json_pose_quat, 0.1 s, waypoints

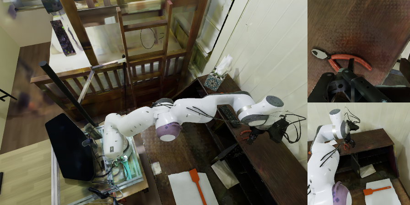R 763 -287 315, 12 -24 -96, -87 -49 1, 75. Camera 116 -336 1182, 18 49 -85, 94 -35 0
{"arm": {"position": [0.763, -0.287, 0.315], "rotation": [0.072, 0.857, -0.498, 0.113], "gripper": 0.075}}

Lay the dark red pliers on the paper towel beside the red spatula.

{"arm": {"position": [0.767, -0.278, 0.315], "rotation": [-0.018, 0.739, -0.667, 0.093], "gripper": 0.068}}
